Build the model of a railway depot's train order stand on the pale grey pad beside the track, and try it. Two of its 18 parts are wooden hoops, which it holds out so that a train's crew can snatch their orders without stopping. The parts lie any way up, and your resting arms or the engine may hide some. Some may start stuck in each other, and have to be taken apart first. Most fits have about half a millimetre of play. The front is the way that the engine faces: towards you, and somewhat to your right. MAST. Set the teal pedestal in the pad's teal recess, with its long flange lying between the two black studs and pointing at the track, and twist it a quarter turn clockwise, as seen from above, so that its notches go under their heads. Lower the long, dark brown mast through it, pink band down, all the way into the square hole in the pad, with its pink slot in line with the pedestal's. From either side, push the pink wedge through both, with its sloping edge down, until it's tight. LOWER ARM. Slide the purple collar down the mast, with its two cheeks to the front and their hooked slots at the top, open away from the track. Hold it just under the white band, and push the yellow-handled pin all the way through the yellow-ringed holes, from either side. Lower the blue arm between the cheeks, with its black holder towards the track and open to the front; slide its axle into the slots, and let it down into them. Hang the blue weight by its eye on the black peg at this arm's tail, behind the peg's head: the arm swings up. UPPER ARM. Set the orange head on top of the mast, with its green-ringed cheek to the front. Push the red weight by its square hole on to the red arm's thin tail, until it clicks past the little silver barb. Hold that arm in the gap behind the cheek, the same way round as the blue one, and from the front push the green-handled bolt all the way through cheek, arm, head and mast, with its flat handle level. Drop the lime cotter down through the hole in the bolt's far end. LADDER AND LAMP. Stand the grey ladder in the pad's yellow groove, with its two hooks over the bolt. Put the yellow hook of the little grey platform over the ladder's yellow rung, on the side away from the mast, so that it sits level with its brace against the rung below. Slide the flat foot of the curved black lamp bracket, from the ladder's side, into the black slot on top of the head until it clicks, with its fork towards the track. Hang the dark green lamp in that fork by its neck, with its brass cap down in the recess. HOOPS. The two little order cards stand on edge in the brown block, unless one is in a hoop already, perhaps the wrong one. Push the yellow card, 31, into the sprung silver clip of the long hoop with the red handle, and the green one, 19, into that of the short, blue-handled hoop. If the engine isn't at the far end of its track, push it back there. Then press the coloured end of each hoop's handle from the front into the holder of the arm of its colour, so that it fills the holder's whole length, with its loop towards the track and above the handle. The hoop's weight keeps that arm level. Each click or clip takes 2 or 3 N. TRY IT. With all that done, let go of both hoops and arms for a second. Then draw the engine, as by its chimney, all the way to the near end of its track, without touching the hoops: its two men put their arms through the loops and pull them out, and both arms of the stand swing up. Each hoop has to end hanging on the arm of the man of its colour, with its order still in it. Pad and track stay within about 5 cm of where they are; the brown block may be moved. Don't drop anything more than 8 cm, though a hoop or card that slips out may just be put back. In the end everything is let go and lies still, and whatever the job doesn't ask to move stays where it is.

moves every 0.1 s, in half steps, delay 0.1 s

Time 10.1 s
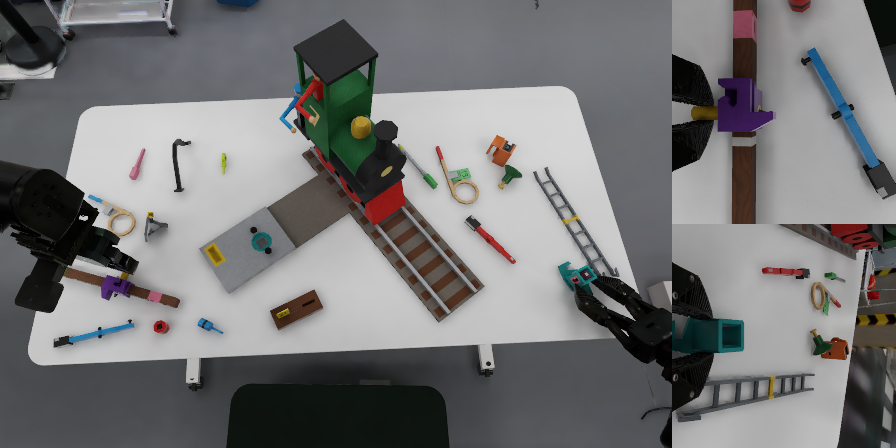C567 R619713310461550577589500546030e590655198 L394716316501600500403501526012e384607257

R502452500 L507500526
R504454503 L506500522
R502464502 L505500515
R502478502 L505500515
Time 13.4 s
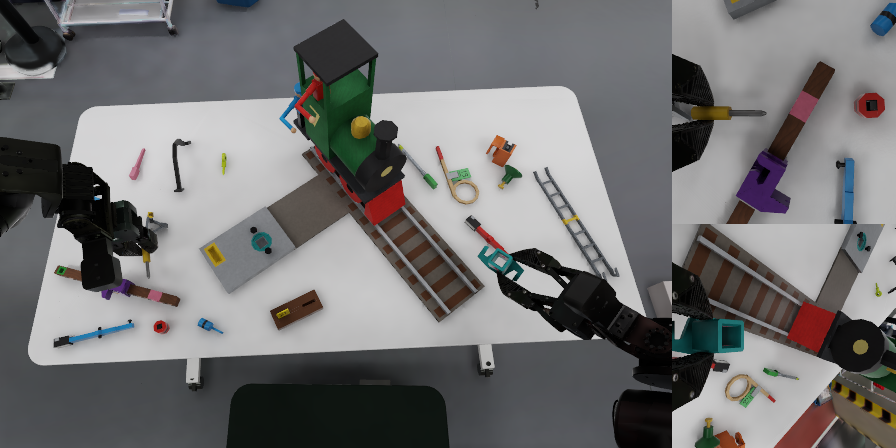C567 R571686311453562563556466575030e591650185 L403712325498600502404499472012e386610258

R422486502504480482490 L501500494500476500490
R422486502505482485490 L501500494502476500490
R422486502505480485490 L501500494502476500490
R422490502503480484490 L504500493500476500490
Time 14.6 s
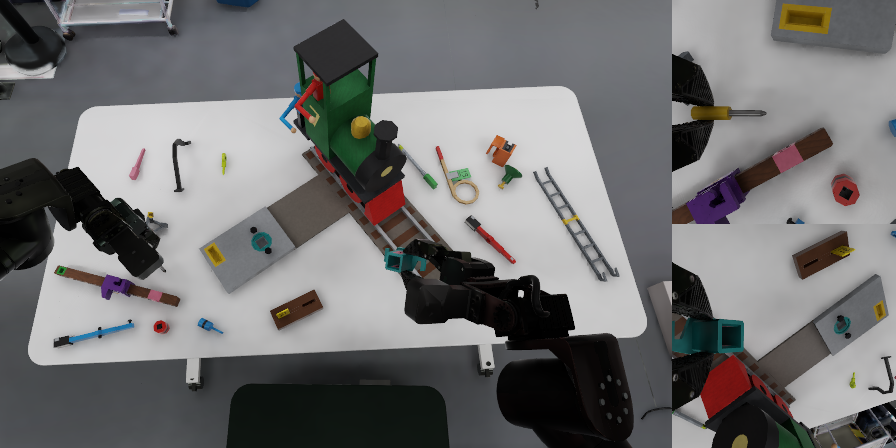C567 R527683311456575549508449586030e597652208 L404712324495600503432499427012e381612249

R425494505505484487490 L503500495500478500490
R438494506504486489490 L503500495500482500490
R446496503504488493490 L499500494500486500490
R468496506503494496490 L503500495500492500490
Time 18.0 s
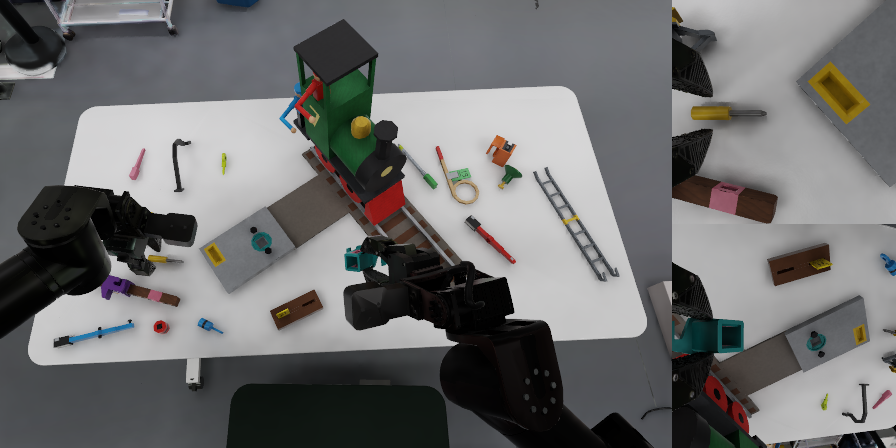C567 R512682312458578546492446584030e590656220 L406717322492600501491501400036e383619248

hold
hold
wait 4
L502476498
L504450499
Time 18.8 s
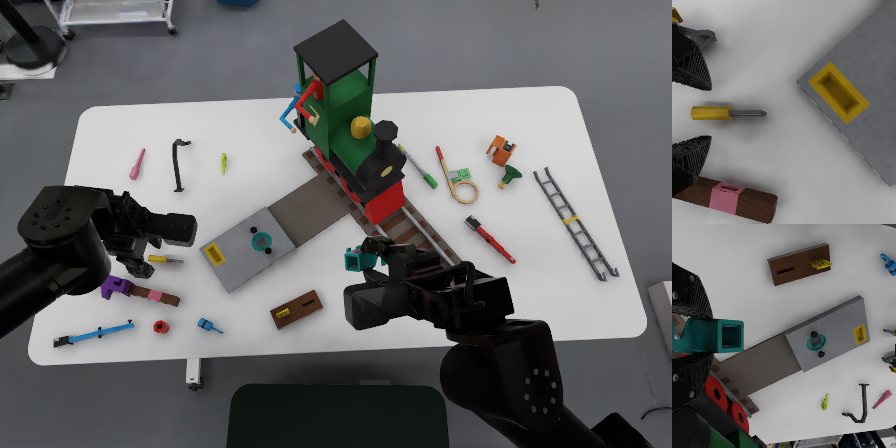C567 R512682312458578546492446584030e590656220 L406716322492600501491500400044e383619247

L524440501506500493500
L545446499509502486500
L553456492510502484500
L557466489510502484500
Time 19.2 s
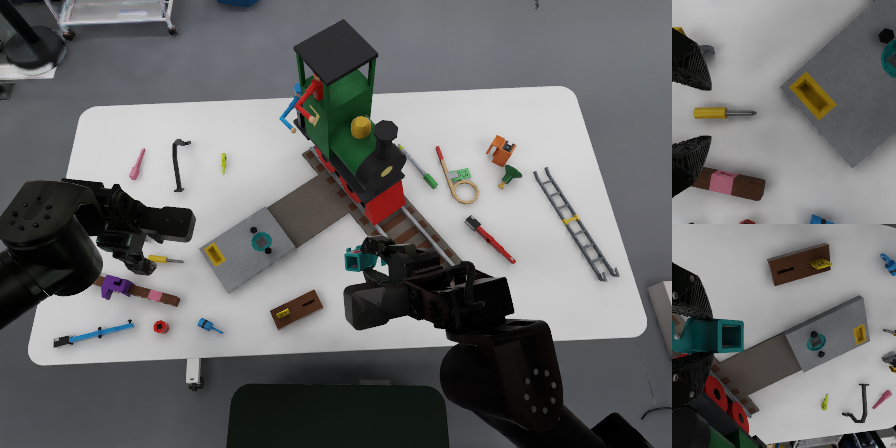C567 R512682312458578546492446584030e590656220 L412706321498600504490504401044e380615245

L564472487510502480500
L571474484511502478500
L543484488507500487500
L546484487507502487500
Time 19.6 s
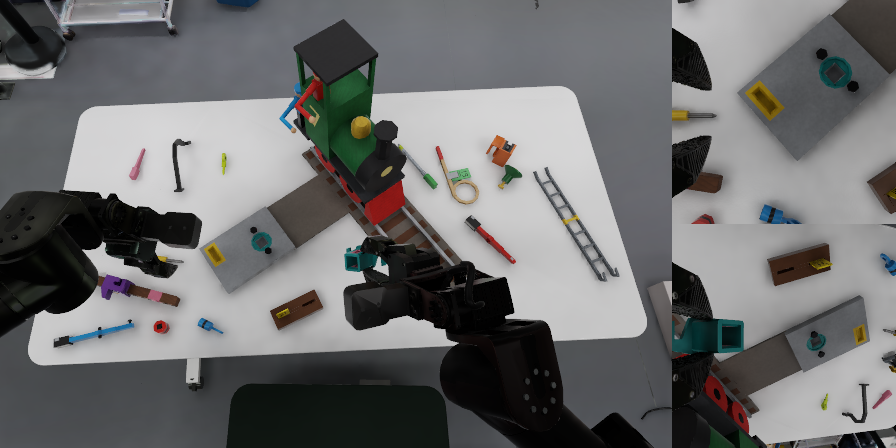C567 R512682312458578546492446584030e590656220 L425701319511599512490513401044e377613241

L558480487510502482500
L569474484511502478500
L545482489507502485500
L545482489507502485500
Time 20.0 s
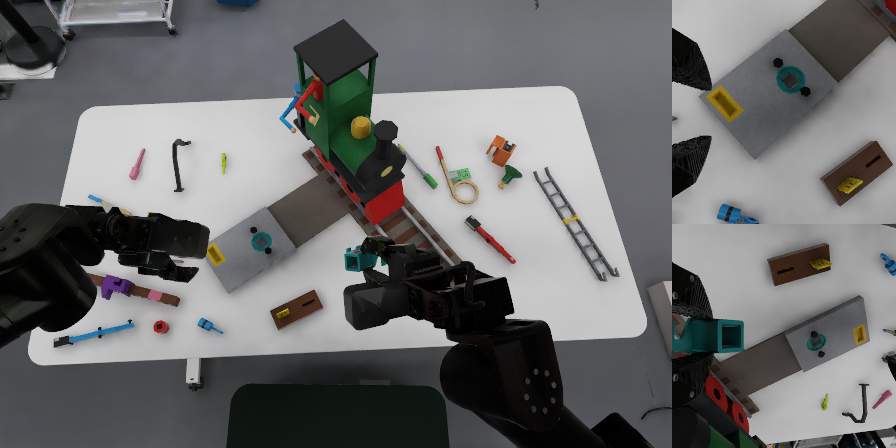C567 R512682312458578546492446584030e590656220 L436697317524596518491520403044e375613237

L558480487510502482500
L569476482510502480500e496508481
L546484487505502487500e499510485
L548484487505502485500
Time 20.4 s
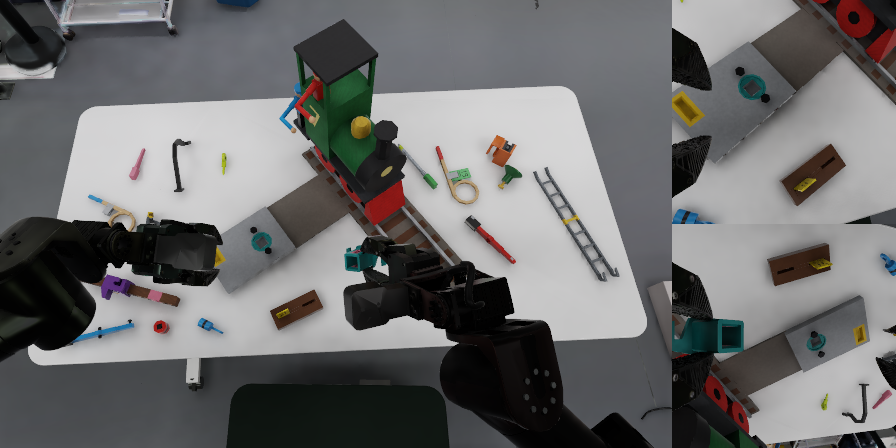C567 R512682312458578546492446584030e590656220 L447693315535591523492528404044e374613234

L562478488510502480500
L571476482511502478500
L546486487505502487500
L546484487507502487500
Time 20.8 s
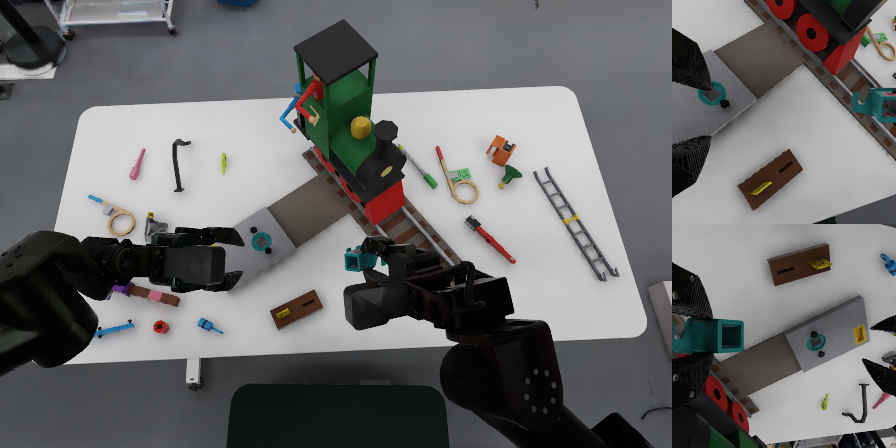C567 R512682312458578546492446584030e590656220 L459689313546584529495535406044e374613232

L560478488510502482500
L571476480511504478500
L546484487505502485500
L548484485505502487500
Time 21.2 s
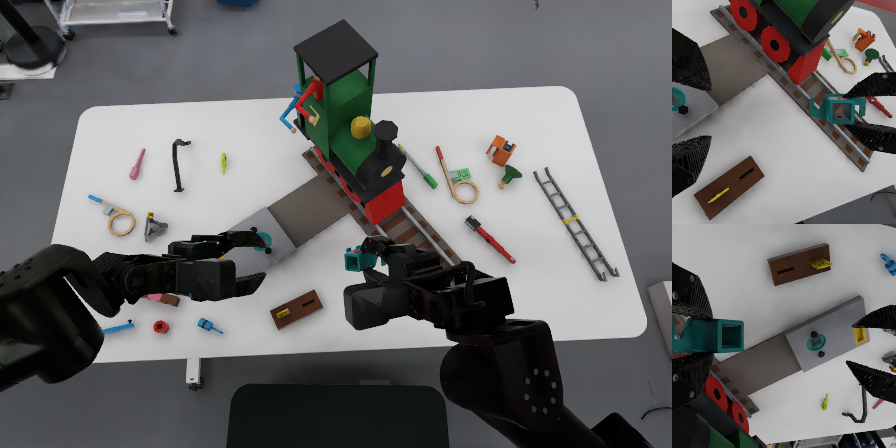C567 R512682312458578546492446584030e590656220 L470684311557576533498541409044e374614231

L561476490510502482500
L575474481511504478500
L548486485505502485500
L550486484505502485500
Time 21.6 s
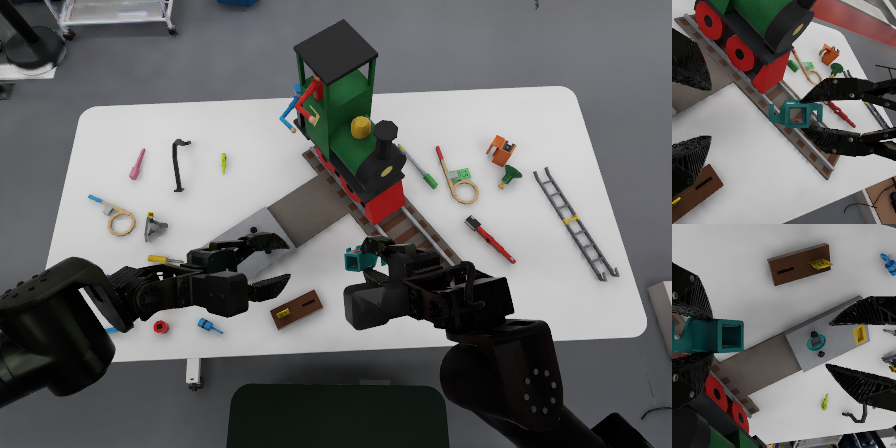C567 R512682312458578546492446584030e590656220 L481680309565566537502547412044e375617231

L555482489508502483500
L560482484508504483500
L548484487507502485500
L529492490504502491500
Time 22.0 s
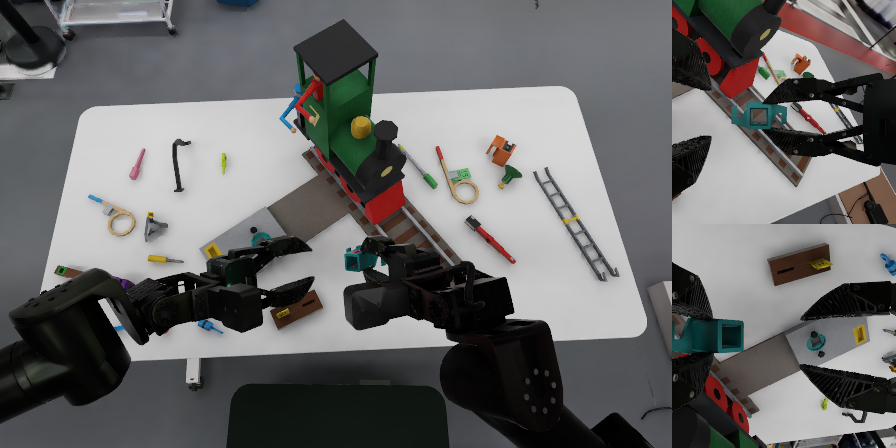C567 R512682312458578546492446584030e590656220 L491676307573556539506552415044e377621231

L523502497e513526499
L524506505500500498500e516530503
L524506505
L517506508502498498500
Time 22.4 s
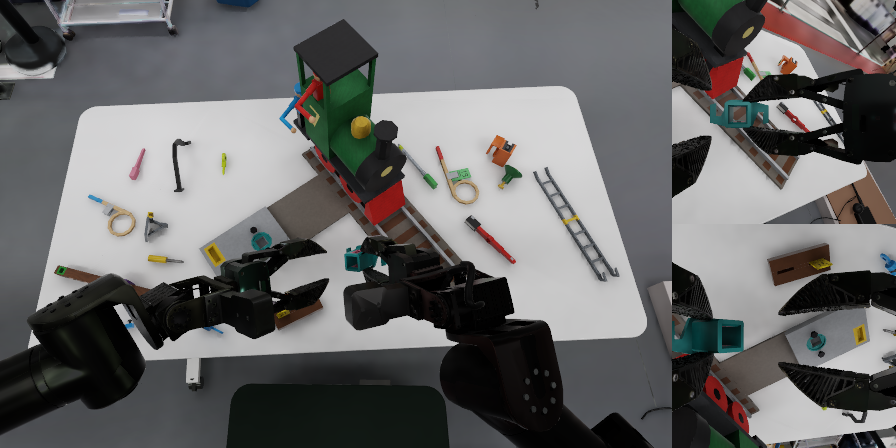C567 R512682312458578546492446584030e590656220 L497676307575553539507552415044e379626231

L515504505
L513506505500500498500
L513506505
L513504505
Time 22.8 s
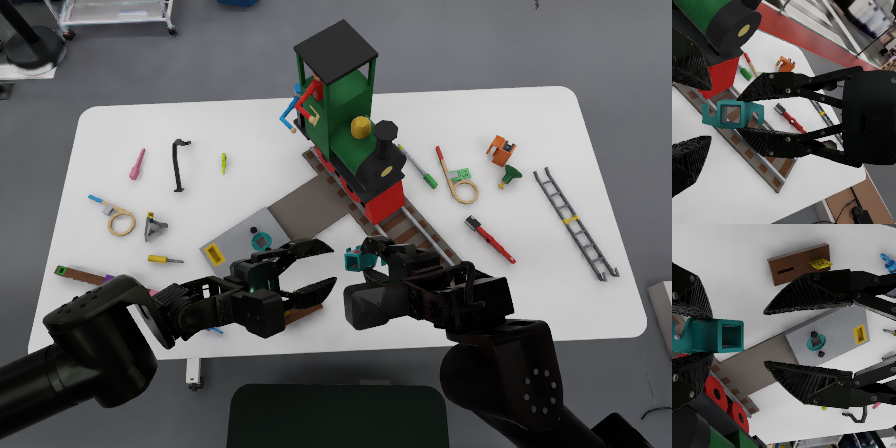C567 R512682312458578546492446584030e590656220 L500677308576552540508553416044e381629232

L512502502500500498500
L504502503
hold
hold
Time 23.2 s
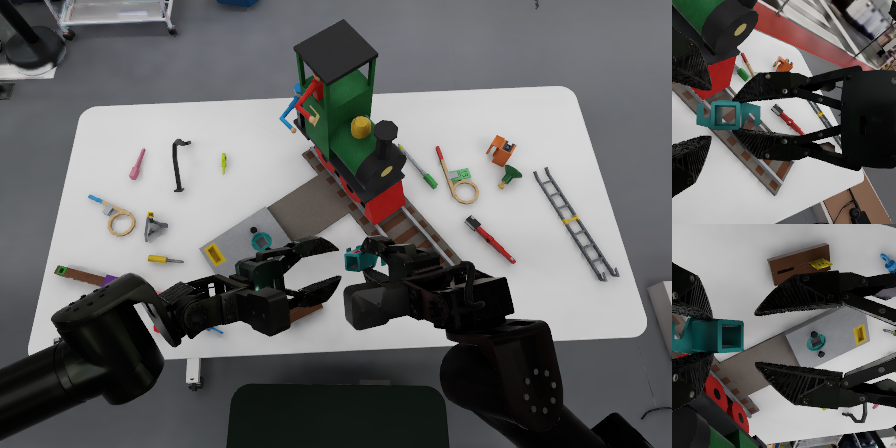C567 R512682312458578546492446584030e590656220 L501678308576551540509553416044e382630233

hold
L509508504
L515514505
L517514506
L513512507500502502500
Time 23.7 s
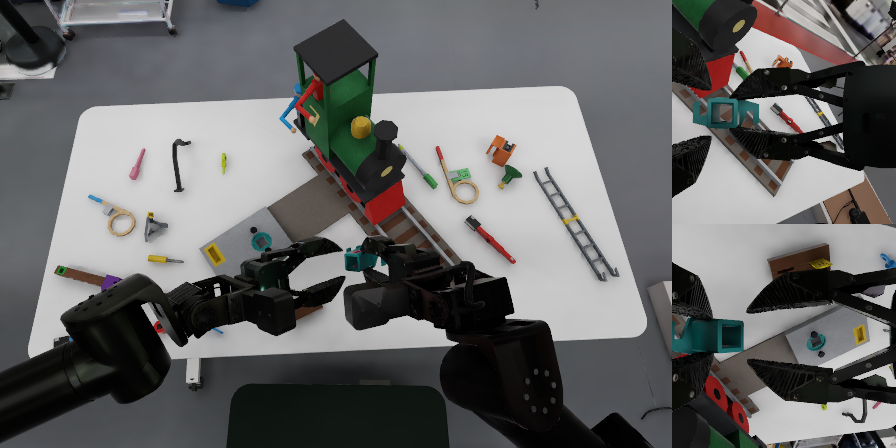C567 R512682312458578546492446584030e590656220 L503679309576551540509553416044e384632234

L507508506
L507506507
L509506506
L513508507
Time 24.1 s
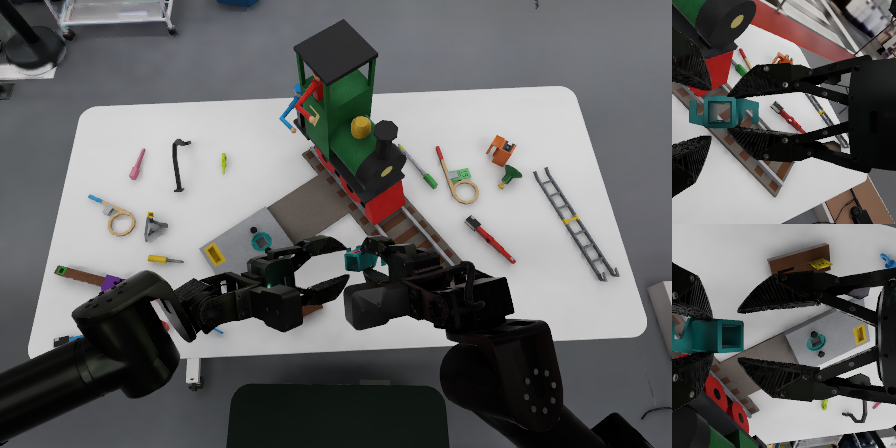C567 R512682312458578546492446584030e590656220 L505681310576551539508553416044e386634235

L511508506
L505504505
hold
hold
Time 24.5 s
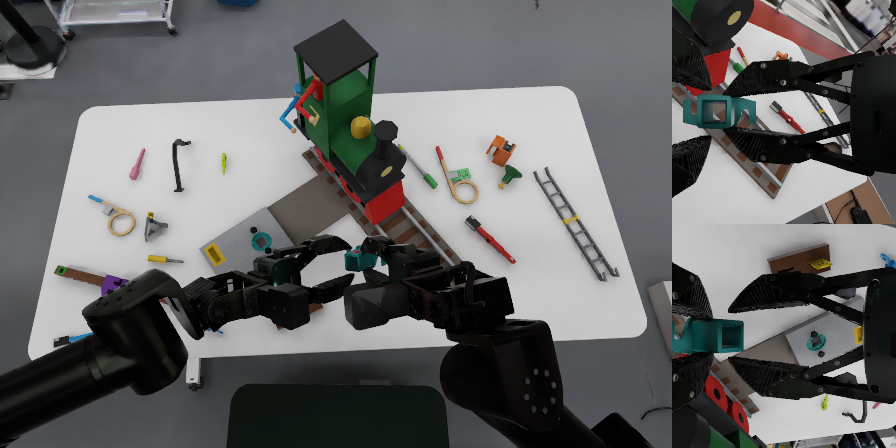C567 R512682312458578546492446584030e590656220 L507682310576551539508553416044e387635236

hold
hold
L500500500500500500460
L500500500500500500460
L500500500500500500464
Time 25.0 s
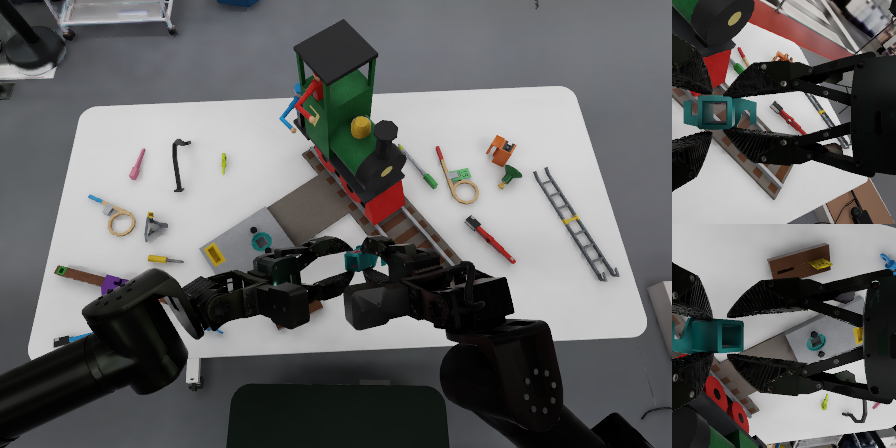C567 R512682312458578546492446584030e590656220 L507682311576552539508553416033e387635236

L500500500500500500471
L500500500500500500471
L500500500500500500471
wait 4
R500500500500500500514
R500500500500500500514
R500500500500500500512
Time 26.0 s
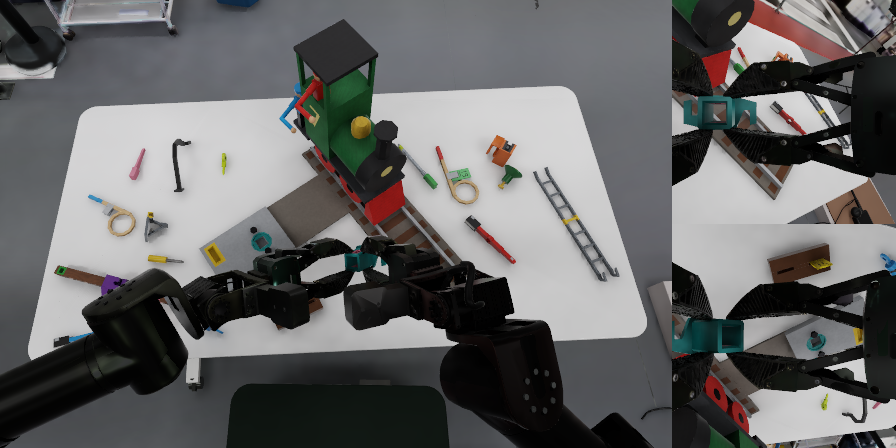C567 R512682312458578546492446584034e590656220 L507682311576552539508553416030e387635236

R500500500500500500506
hold
hold
hold
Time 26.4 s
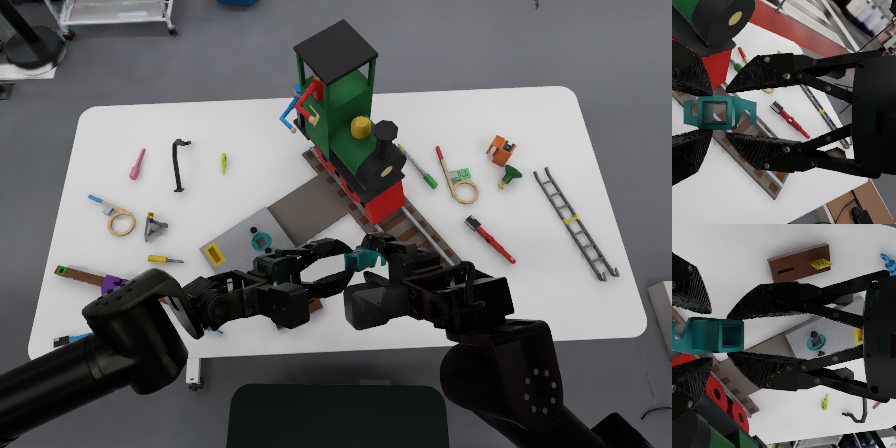C567 R512682312458578546492446584042e590656220 L507682311576552539508553416030e387635236

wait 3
R508484489
R519466479
R530450472
R535444468
R528452473
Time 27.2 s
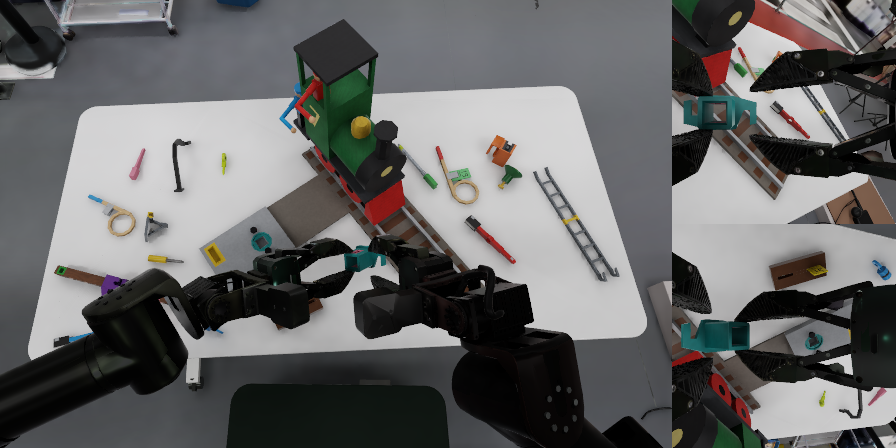C567 R515674307457578546492447584042e593655219 L507682311576552539508553416030e387635237

R515476487 L493470503498498502490
R505496495 L489442506495494503490
R504502499 L488420510496494501490
R504502499 L486422507495494503490
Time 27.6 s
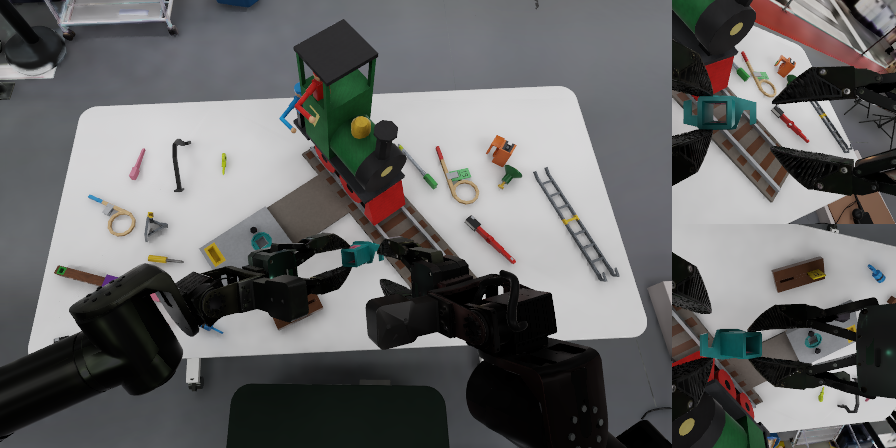C567 R518670305457578546492446584042e595653218 L505676311574554540509550414030e387633238

L482422509495494503490
L486420507495494503490
L474426515491490506490
L470426516488488508490
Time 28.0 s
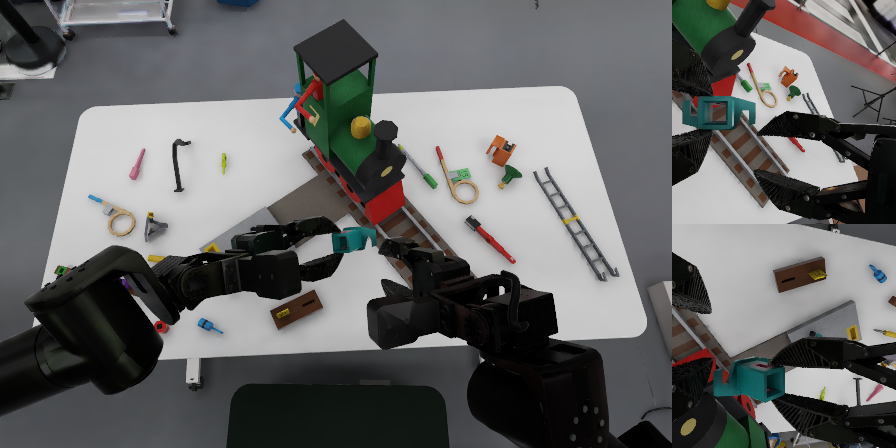C567 R518670305458578546492446584042e595653218 L501662312570559540512545412030e386630242

L470434518491486506490e521496539
L465444521486484507490e529496547
L455456521480480510490
L447462530479478512490
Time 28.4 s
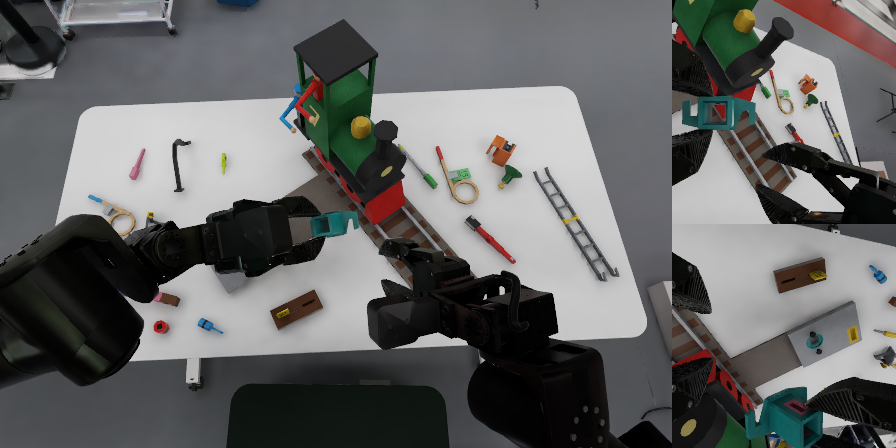C567 R518670305458578546492446584042e595653218 L493652315561569539519535408030e390627251

L447472528479478512490
L447484528477476512490
L447490530477476514490
L433502529472472517490e478372536
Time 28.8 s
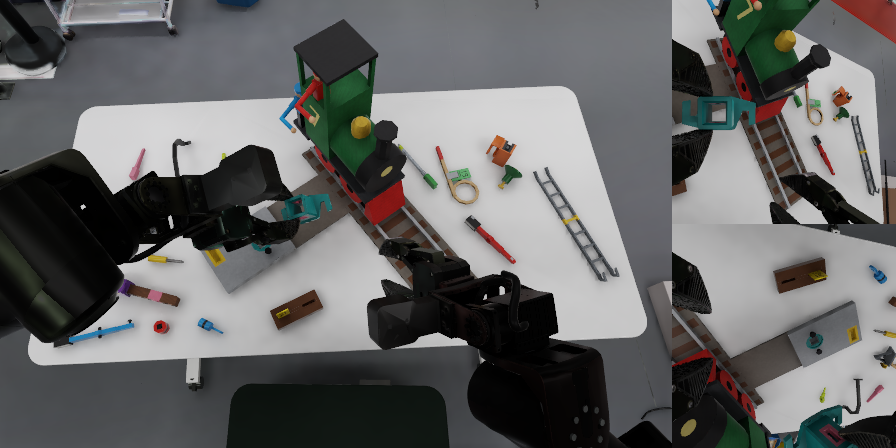C567 R518670305458578546492446584042e595653218 L484649319549579536530523407030e394619262

L424506533472470517490e486384528
L428524532474472515490e496420520
L437540530479476514490
L460538514483484511490
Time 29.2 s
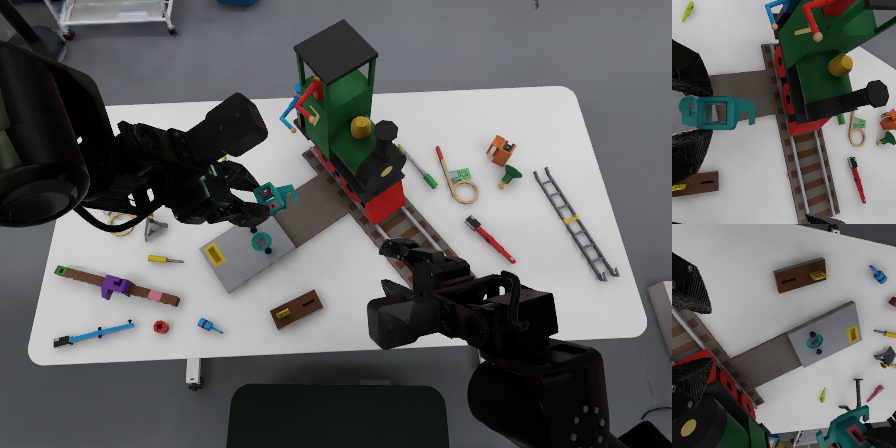C567 R518670305458578546492446584042e595653218 L471653325535589528545511411030e392601267

L473544511488488508490e505484507
L476558509489490506490e502492502
L470570508486488507490
L474572507491490506490
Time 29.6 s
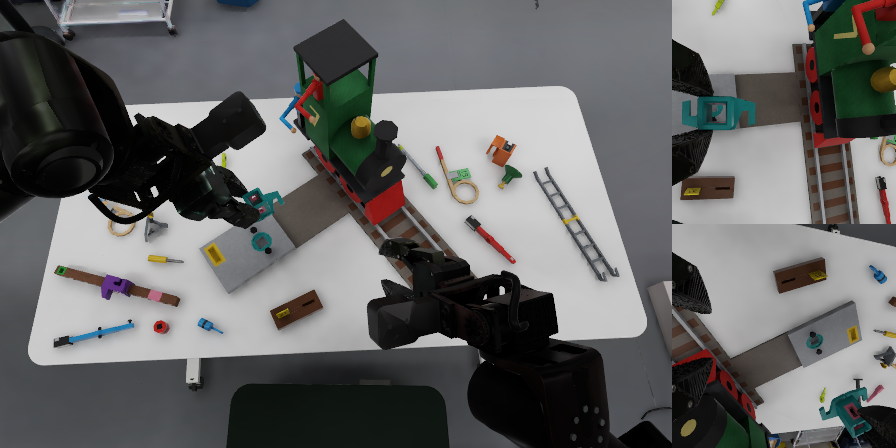C567 R518670305458578546492446584042e595653218 L465663327527594522552505415030e393599268

L485574505493494503490
L488578500493496503490e500504498
Re493506496 L485578501493494505490e502500500
Re493506496 L481576502493494505490
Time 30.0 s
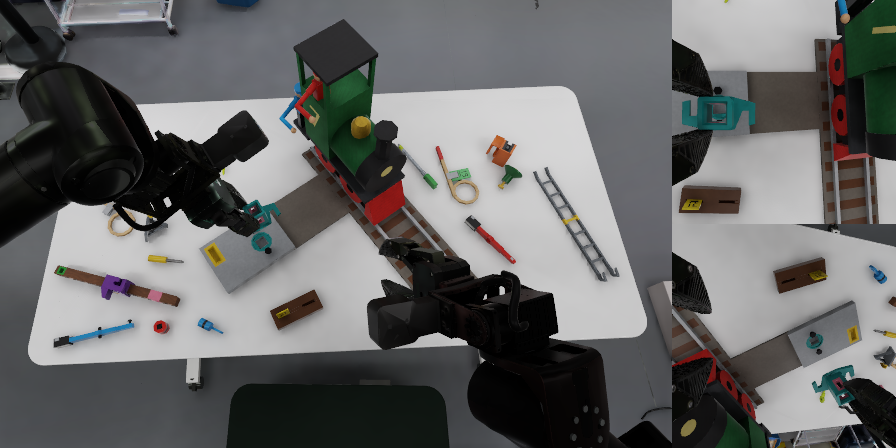C567 R518670305458578546492446584042e595653218 L462678328524595519556502417030e394602268

L485574503495496503490
L490572500495496503490
L492562498496496501490
L494550499496498501490
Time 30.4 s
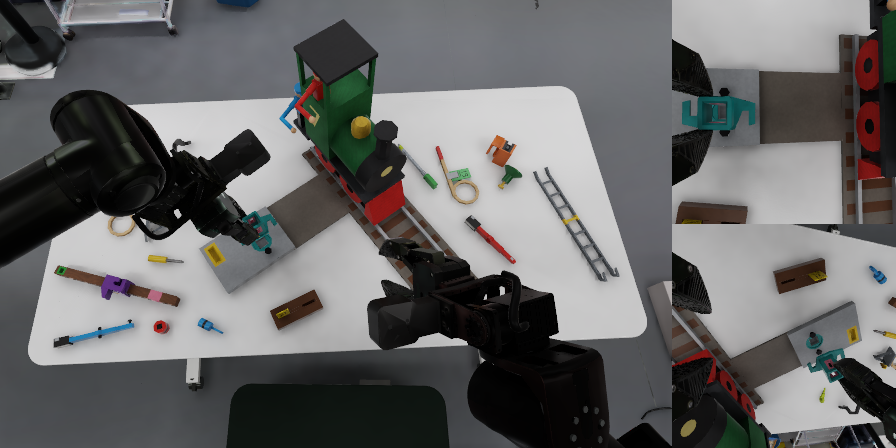C567 R518670305458578546492446584042e595654218 L459692329522596517558501419030e395605269

L494540499e507502506
L498530500
L496522501
L498518502
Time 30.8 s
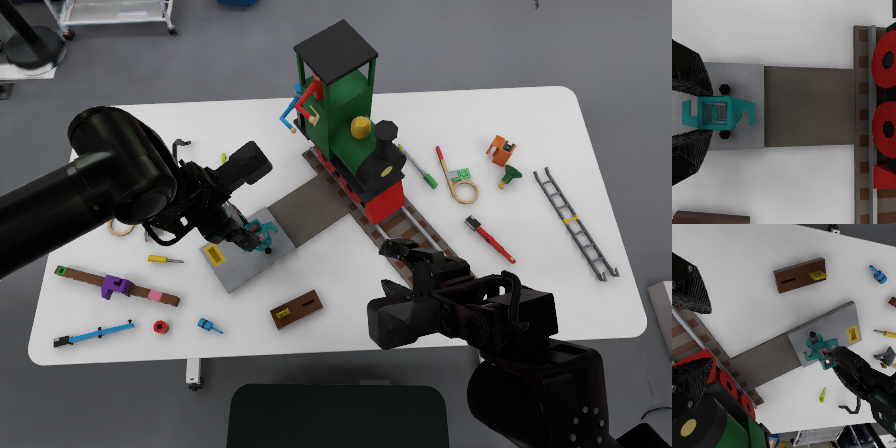C567 R518670305458578546492446584042e595654218 L459699329521597516559500419030e396607269

L500520500
L500520498
L500518498
L500518498
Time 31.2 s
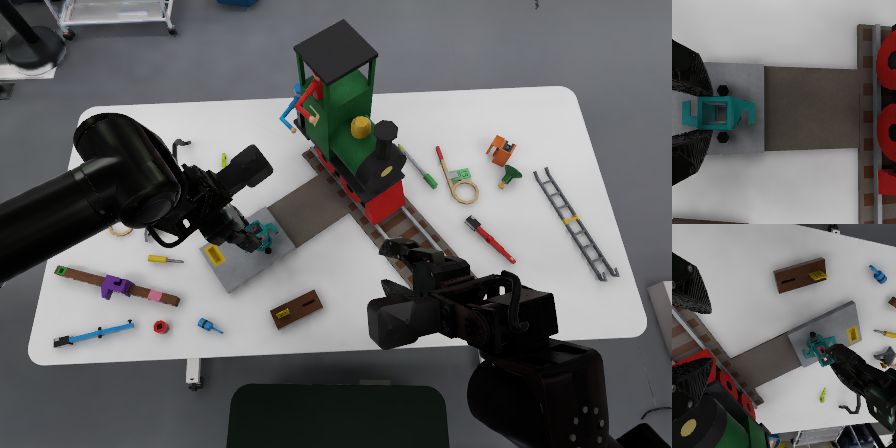C567 R518670305458578546492446584042e595654218 L459702330521597516559501419030e397608269

L500512500
L498506500
L500502500
hold
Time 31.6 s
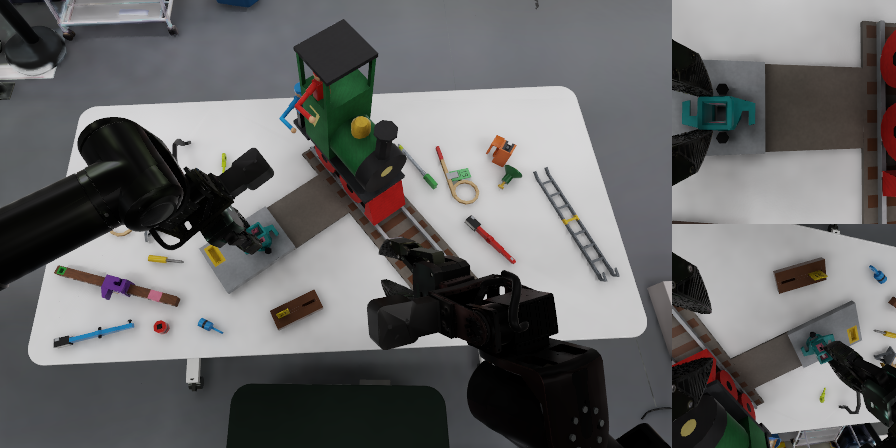C567 R518670305458578546492446584042e595654218 L459704329521597516559500419030e397608269

hold
L500508500500498498490
L502514500503498496490
L498516500503496496490
L498510500
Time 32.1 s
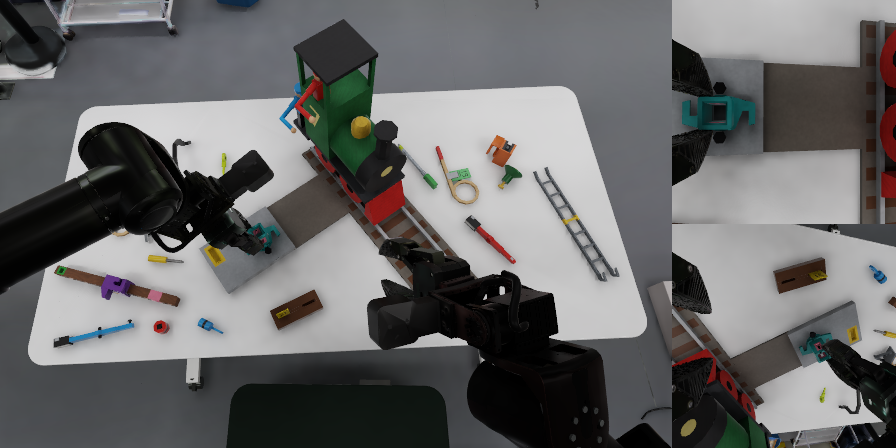C567 R518670305458578546492446584042e595654218 L459705330522596517559500420030e397609269

L500508500
L502510500
L500508500
L500504500
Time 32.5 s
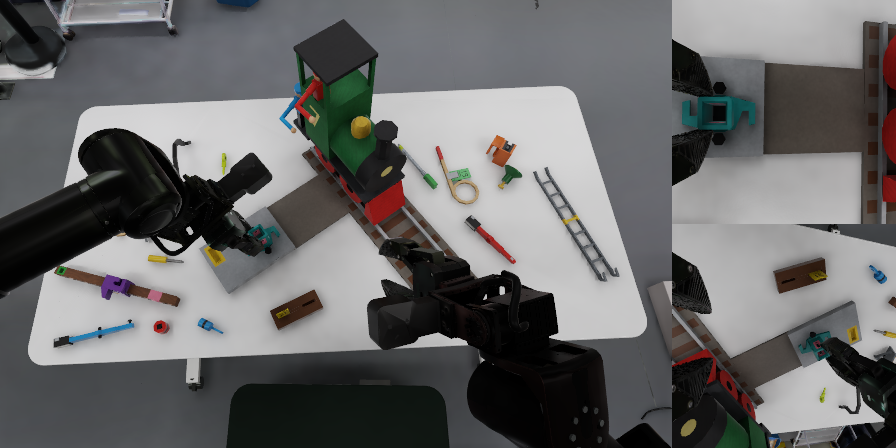C567 R518670305458578546492446584042e595654218 L459707330523596517560500420030e396610268

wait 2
L500502500500516500490
L500502502500532500490
L498504502502538500490
L498504502502538500490
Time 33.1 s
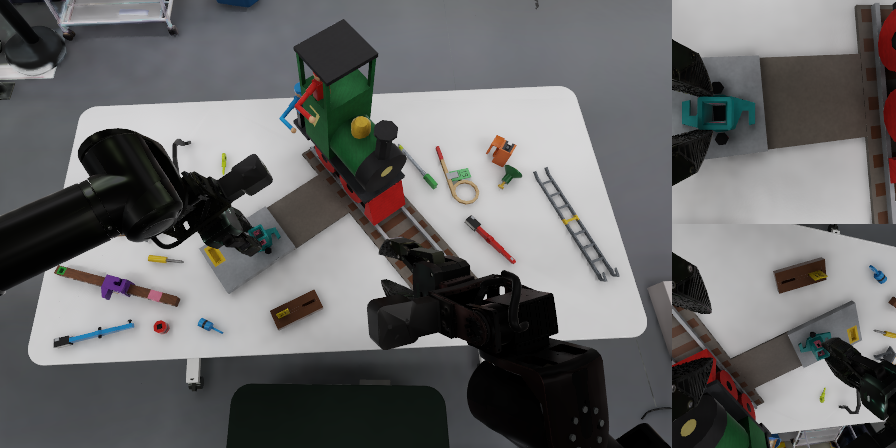C567 R518670305458578546492446584042e595654218 L459707330525596514548500412030e396608268

L498502502502538500490
L498502502500538502490
L498502502500538502490
L498502502500536500490
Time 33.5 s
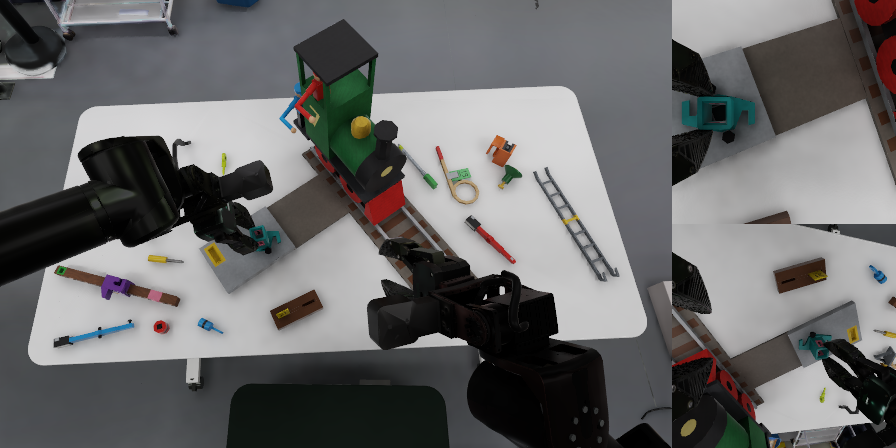C567 R518670305458578546492446584042e595654218 L458707330528596507523500403030e396605269

L500502500500536500490
L500502500500538500490
L500502502500538502490e507506504
L498504500500536502490e509510504
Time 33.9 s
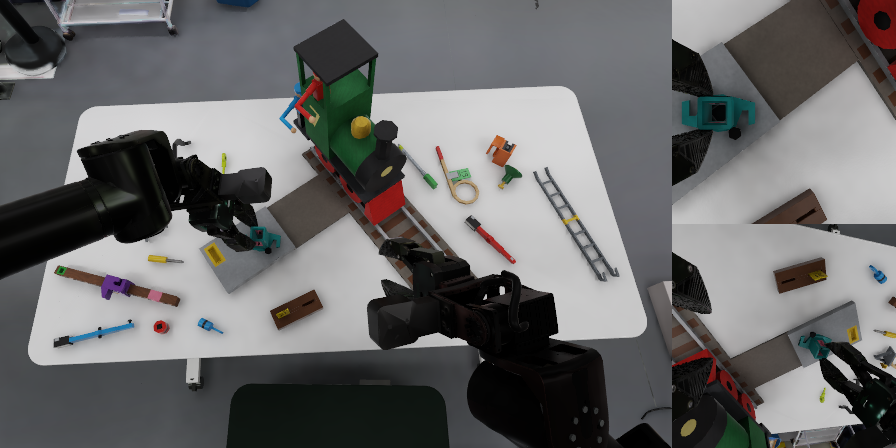C567 R518670305458578546492446584042e595654218 L458707331529596499495500400030e397603271

L500504500500536500490
L500502500500536500490
L500502500500536500490
L500504500498536500490
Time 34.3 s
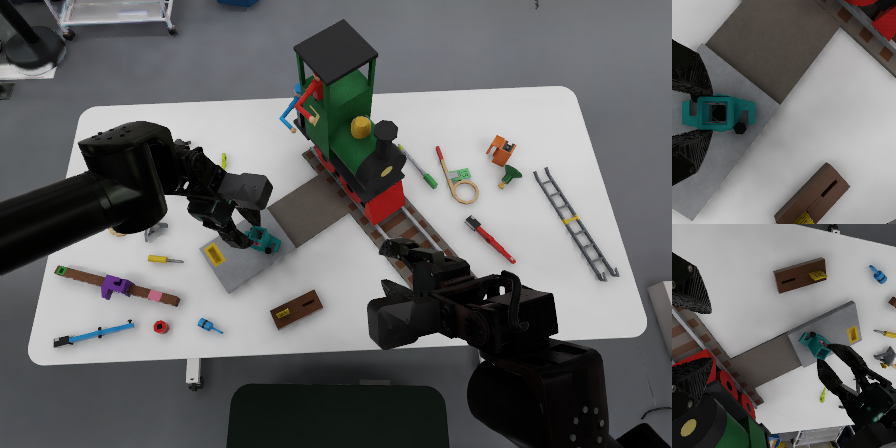C567 R518670305458578546492446584042e595654218 L458707331528596492469501405030e400604272

L500504500498536502490
L500504500500536502490
L500502498500538500490
L500502498498538500490
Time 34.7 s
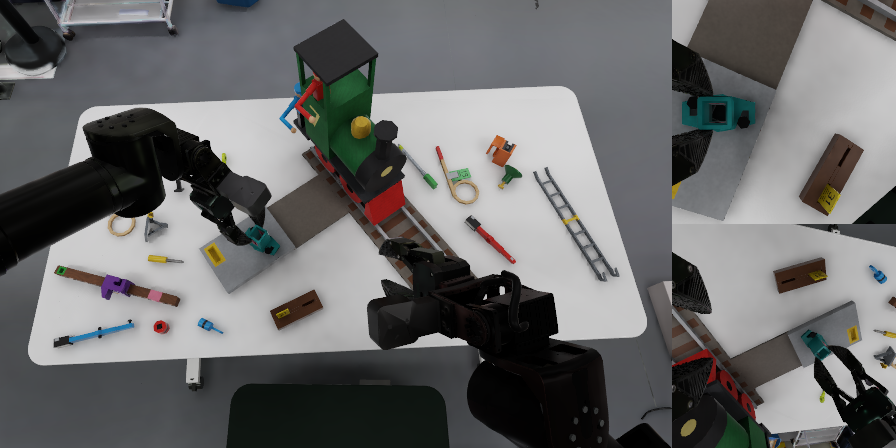C567 R518670305458578546492446584043e595654218 L459707332524596485445501417030e405605275

L500504498498536502490
L500504500500536502490
L500504498500536502490
L498504498498538502490
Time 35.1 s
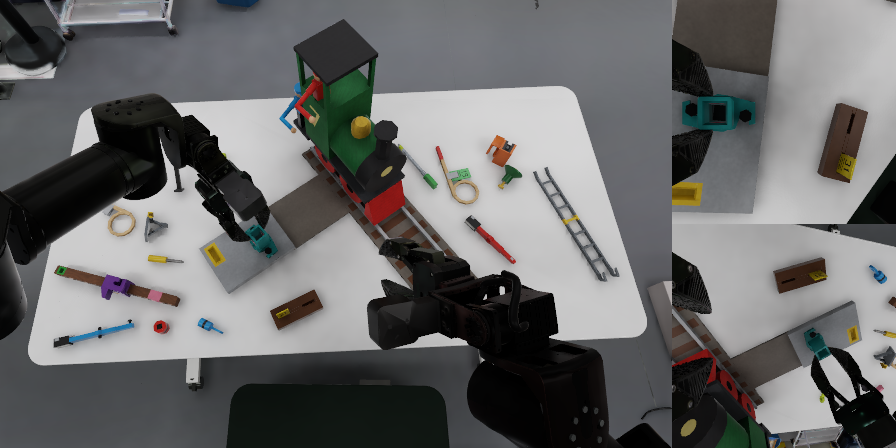C567 R518670305458578546492446584043e595654218 L459707332520596479425501434030e413608279

L498504498498522502490e537522508
L496504497498506502490
L497504495
L497502495
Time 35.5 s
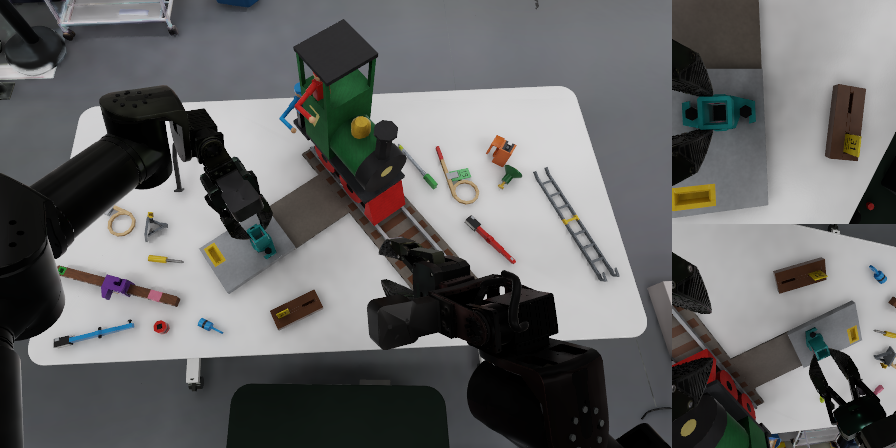C567 R518670305458578546492446584043e595654218 L459707333517596476417501445030e419611281

L497502495
L497504495
L498504498
L498502498
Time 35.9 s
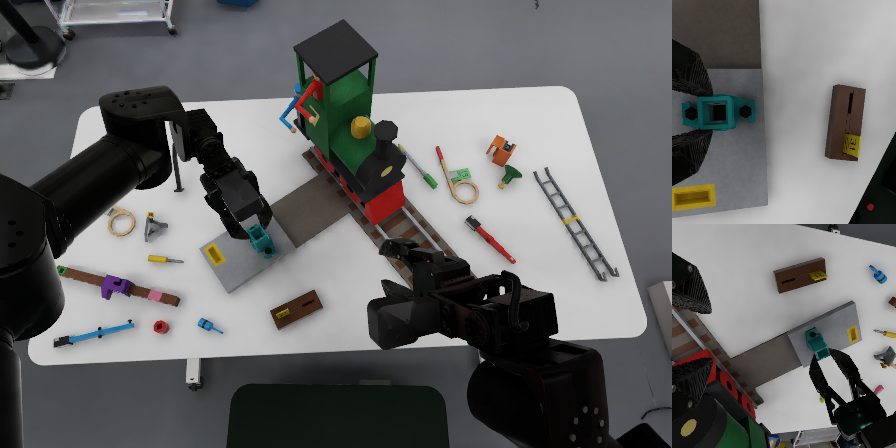C567 R518670305458578546492446584043e595654218 L459707333517596476417501444030e419611281

L498502498
L498502498
L498502498
L498502498
L498502498
L498502498500500500514
L498502498500500500514
L498502498500500500512
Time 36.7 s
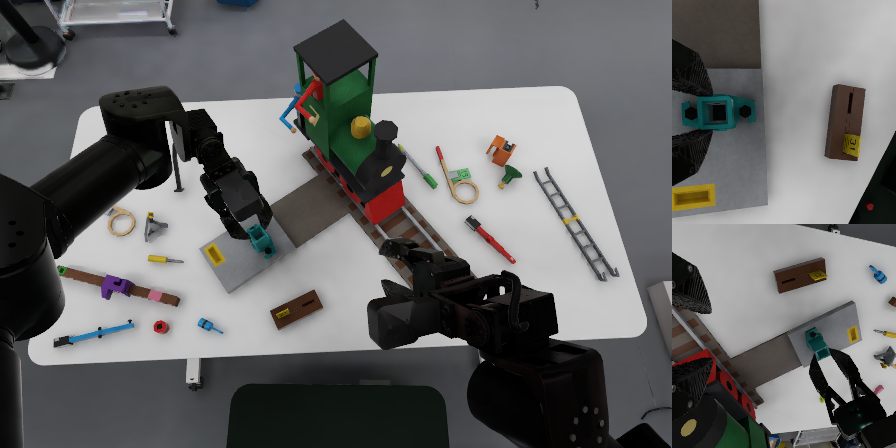C567 R518670305458578546492446584043e595654218 L459707332516596476417500445034e419611281

L501498504502500500506
L503496507
L503496505
L501496504
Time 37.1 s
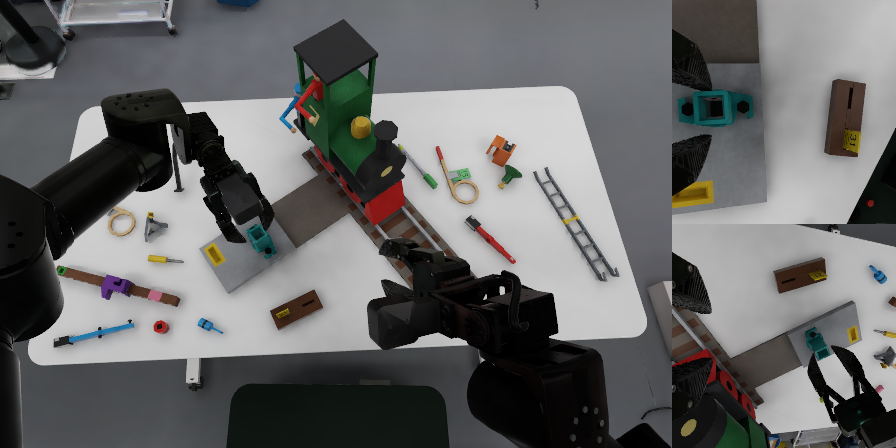C567 R518670305458578546492446584043e595654218 L459708331516596476417500445042e419611281

hold
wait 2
L497476505
L491454513
L468452508502492500500
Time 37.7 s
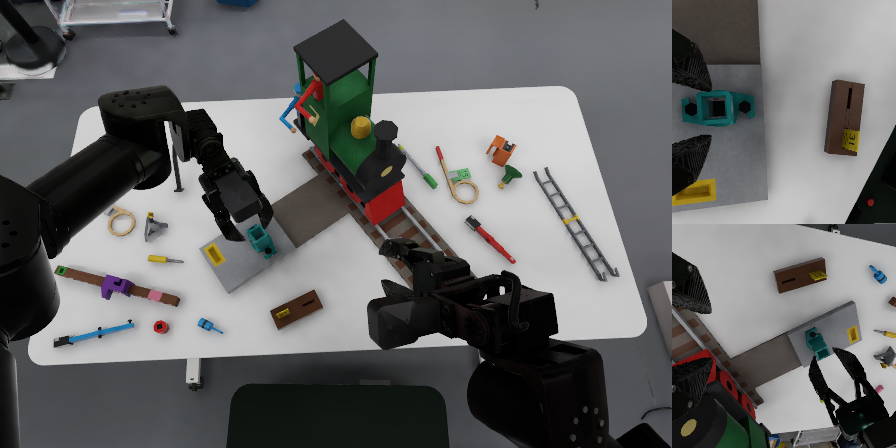C567 R518670305458578546492446584043e595654218 L458705332515596476417500445042e417610280

L446466495502486500500
L441478488502486502500
L442490486502486502500
L439500479502484502500
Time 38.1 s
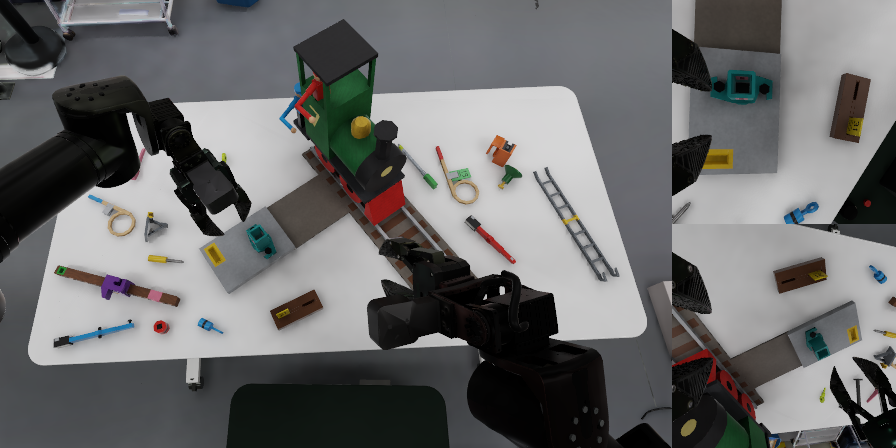C567 R518670305458578546492446584043e595654218 L449699332517596479422500438042e406604276

L425506476502482502500
L450502484502488502500e456504466
L452502484502488502500e460504465
L447504479502486500500
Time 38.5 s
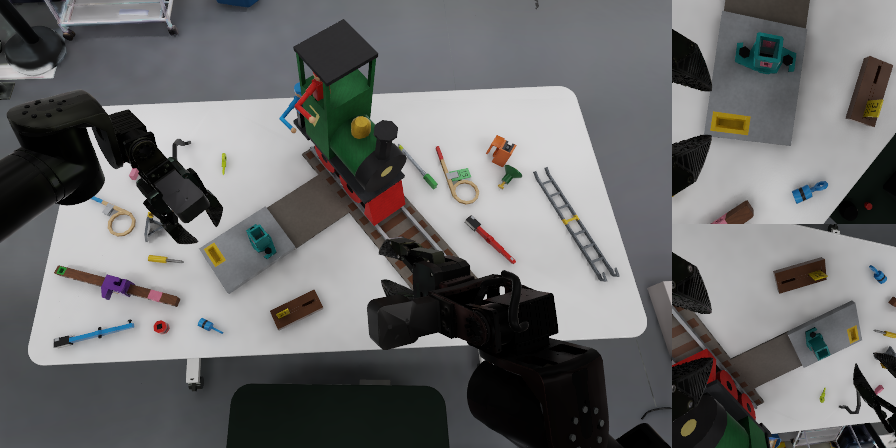C567 R518670305458578546492446584043e595654218 L437699329517597482429499430042e396603269

L425508476502482502500
L450506484502488502500
L455504482502488502500
L445504479502484502500
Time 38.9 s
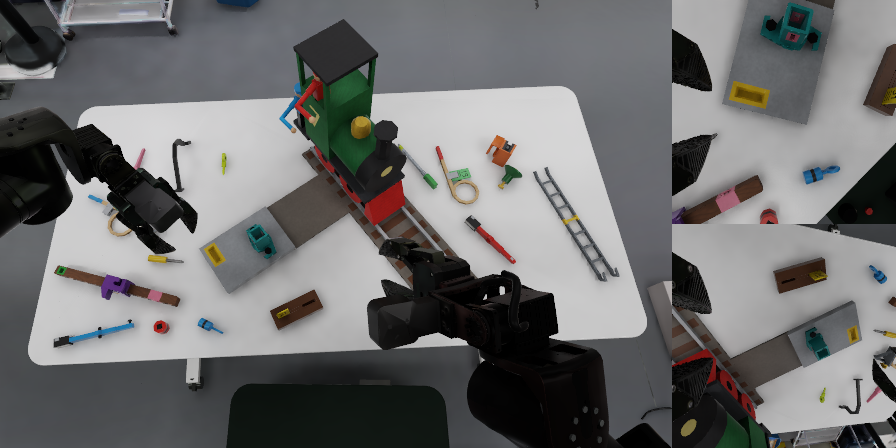C567 R518670305458578546492446584043e595654218 L426700325517597485436500423042e388602262

L423504476501480504500
L450504484502488502500
L454502484502488502500
L445504480502486502500
